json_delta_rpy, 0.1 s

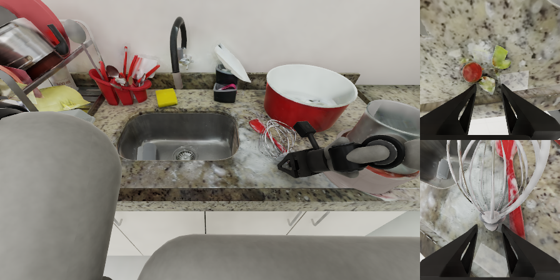R 413 -169 20, 45 43 -79, 40 -88 -25, 45. L 351 449 14, 9 -2 -100, -16 -99 0, 47. Base. Camera 63 60 476, 71 0 -71, 1 -100 0

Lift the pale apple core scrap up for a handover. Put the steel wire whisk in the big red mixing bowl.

{"right": {"position": {"x": 0.5, "y": -0.2, "z": 0.1}, "rotation": {"roll": -0.1, "pitch": -0.1, "yaw": -0.1}}, "left": {"position": {"x": 0.6, "y": 0.1, "z": 0.1}, "rotation": {"roll": 0.0, "pitch": -0.1, "yaw": 0.0}, "grip": 0.53}}
